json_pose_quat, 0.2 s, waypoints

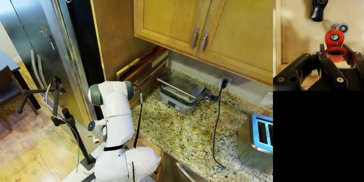R 226 334 -207, 33 -23 -91, 0 -97 24, 34. Camera -203 -220 1051, 55 45 -70, 62 -78 -1
{"arm": {"position": [0.226, 0.334, -0.207], "rotation": [0.120, 0.978, 0.022, 0.168], "gripper": 0.034}}

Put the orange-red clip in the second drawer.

{"arm": {"position": [0.241, 0.349, -0.233], "rotation": [0.088, 0.985, 0.000, 0.151], "gripper": 0.000}}
